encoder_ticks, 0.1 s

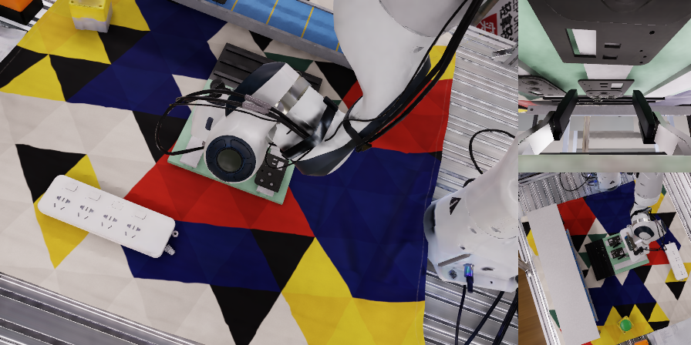R joints 17 27 -12 -137 -69 133 21, 439 -102 28, 2 -75 -66, 100 2 0, 65. Camera 399 423 743, -1 -49 -87, -94 -30 18
2237,2353,1909,486,1261,3566,2288,65

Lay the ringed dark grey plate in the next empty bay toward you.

2236,2356,1910,488,1260,3567,2289,66
